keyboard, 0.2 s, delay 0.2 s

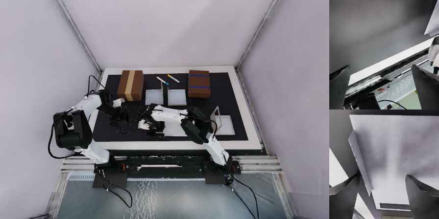R -38 836 311, 3 100 -6, 2 6 100, 67. L -277 781 344, 46 89 -3, 89 -46 -3, 89. Camera 855, -2 87 49, 100 3 0

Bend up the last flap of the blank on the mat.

R> d8 r7 w2 e7 j1 z10
